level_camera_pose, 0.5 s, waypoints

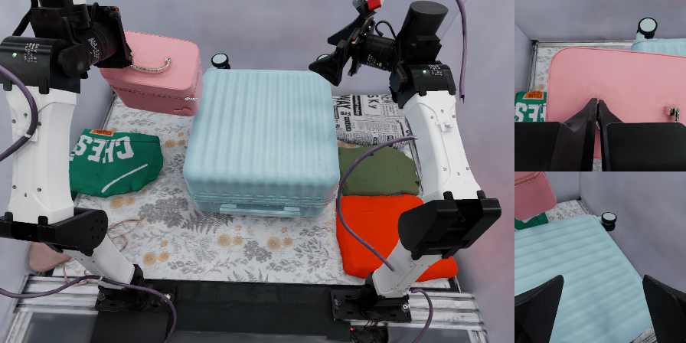R 151 414 557, -83 11 54, 52 -15 84, 86. L -268 395 528, 4 42 91, 100 -1 -4, 4. Camera 847, 1 86 51, 100 -1 0
R538604389417511554552485584086 L433599382504542591600499496004

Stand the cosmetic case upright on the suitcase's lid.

R538604389417511554552485584087 L450598383495537593600500505000
